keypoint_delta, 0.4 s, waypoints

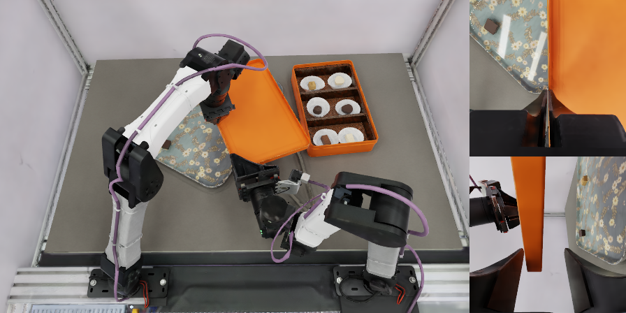R -24 786 423, -24 1 97, 2 100 -1, 59. L -80 765 547, -17 91 38, 93 2 36, 2. Camera 951, -3 87 49, 100 4 0

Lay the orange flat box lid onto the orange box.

R496492503500536499495454501 L500500500496500498504500502
